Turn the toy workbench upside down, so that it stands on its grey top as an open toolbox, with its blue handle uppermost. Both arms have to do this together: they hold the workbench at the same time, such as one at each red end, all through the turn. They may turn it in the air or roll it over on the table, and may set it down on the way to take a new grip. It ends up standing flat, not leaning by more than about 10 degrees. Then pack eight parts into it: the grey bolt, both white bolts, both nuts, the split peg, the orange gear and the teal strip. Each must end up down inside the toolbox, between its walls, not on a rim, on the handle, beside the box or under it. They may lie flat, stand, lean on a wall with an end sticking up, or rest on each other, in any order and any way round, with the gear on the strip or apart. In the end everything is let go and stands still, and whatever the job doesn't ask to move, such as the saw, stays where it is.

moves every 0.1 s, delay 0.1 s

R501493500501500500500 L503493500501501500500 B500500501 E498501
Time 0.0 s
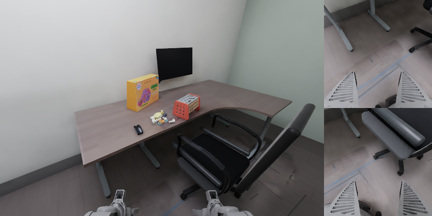C527 R560717351499588548600500503119e553610234 L450716351500587550600500500118e438610233 E500527

R503485500502499500500 L505485500503502499500
R507468498505498501500 L513468498505504498500
R510454497507498501500 L518455497507506498500
R513446495508498500500 L522446497509508497500
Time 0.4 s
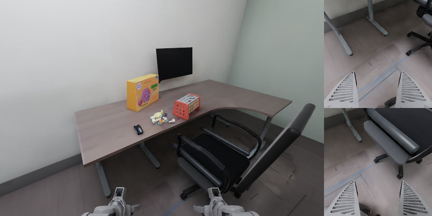C527 R562704352497584555600500505119e555609228 L454703353504582557600498495118e436609227 E500527

R512443495509498501500 L522444495510508497500
R513441495509497501500 L523442495510508498500
R512441495509497501500 L524441496510508497500
R512441495509497501500 L524441496510508497500
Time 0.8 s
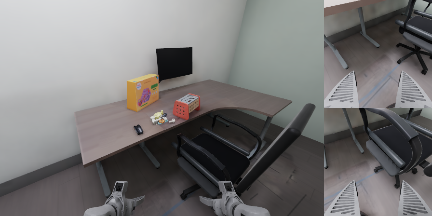C527 R568679352494575566600501508119e560607216 L462678353514572567599496484118e432605216 E500527

R511442495509497501500 L523441496510508497500
R510441496509497501500 L525440498510509497500
R510440497509497501500 L524439498510508497500
R510440497509497501500 L522439499510508497500
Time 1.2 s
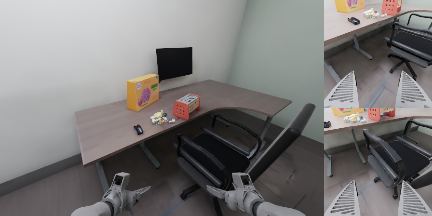C527 R572657352491566574599501511119e565604209 L470657352523563574596496473118e428601210 E500527

R510441497509497501500 L522439499511508497500
R509441497509497501500 L522438499511508497500
R509440498510497501500 L522438498510508497500
R508442498509497501500 L521441499510508498500
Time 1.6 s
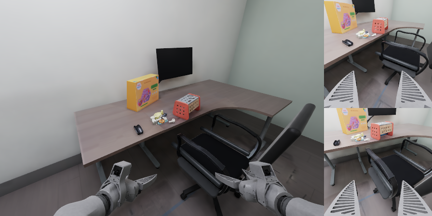C527 R577632351487556582599501515119e568602205 L479631353534550580593497462118e424598207 E500527

R507445498509498501500 L520446498509507498500
R505461499506498501500 L514462499507505498500
R503475500504499501500 L509475500504503499500
R500488501 L505487500
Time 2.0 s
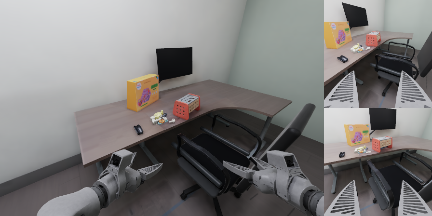C527 R581612351484546587598500518119e569602205 L486612352542540582589500454118e422598208 E500527

R499496500e504499499 L503494500
Re505499498 L503499499
L502499499
L502499499
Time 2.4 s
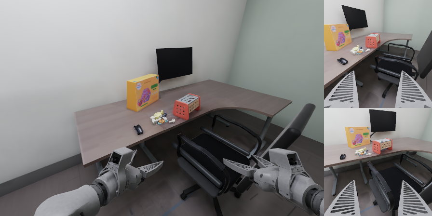C527 R580611351483545588598501518119e570602205 L486611352542539582589500454118e422598208 E500527

L502499499
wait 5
B505502501
B510503500
B514505500
B518506500
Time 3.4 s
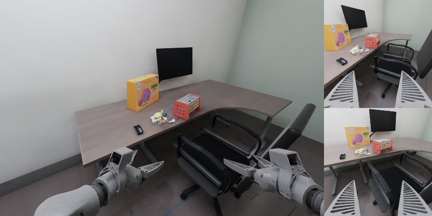C527 R580611351484545588598500518119e570602206 L487611353543539581589500454118e421598209 E500527

B520507500
B521508500
B521508500
B521508500
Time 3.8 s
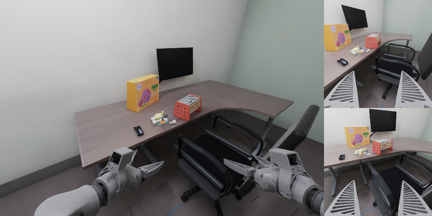C528 R580611348484545588598500518119e568602202 L486611350543539581588500453118e420598207 E500527

B521508500
B521508500
B521508500
B521508500
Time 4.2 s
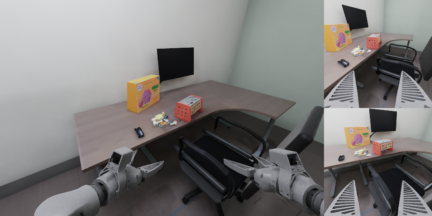C528 R577612347484545588598500517119e565603202 L483612350543539581588500453118e417599207 E500527

B521508500
B521508500
B521508500
B521507500
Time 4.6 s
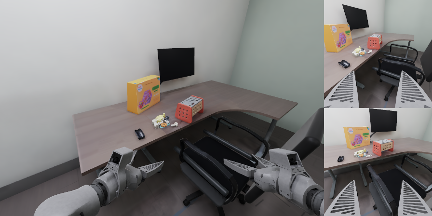C527 R582610352484545588598500518119e571601206 L488610354543539581588500453118e422597211 E500527

B521507499
B520507499
B520508500
B520508500
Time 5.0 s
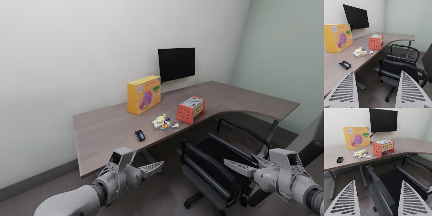C527 R579612350484545588598500518119e568602204 L485611352543539581588500453118e420598208 E500527

B521508500
B521508500
B521508500
B521508500
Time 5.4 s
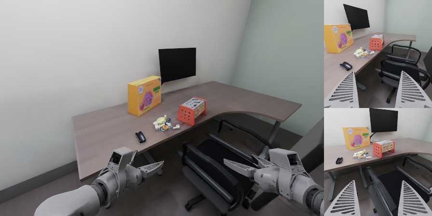C528 R576616345484545588598500518119e565606200 L482615348543539581588500453118e416603205 E500527

B521508500
B521508500
B521508500
B521508499
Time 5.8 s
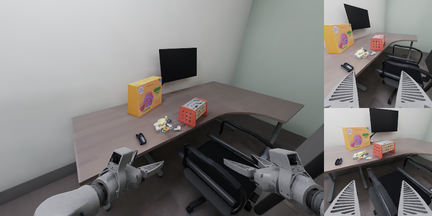C527 R582610351483545588598500518119e572600206 L488610353542539582589500454118e423597209 E500527

B521508500
B521508500
B521508499
B521508500
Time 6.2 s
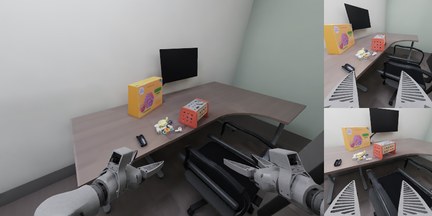C527 R579612347484545588598500518119e568603201 L485612349543539581588500453118e419599205 E500527

B521507500
B521507500
B521507499
B521508499
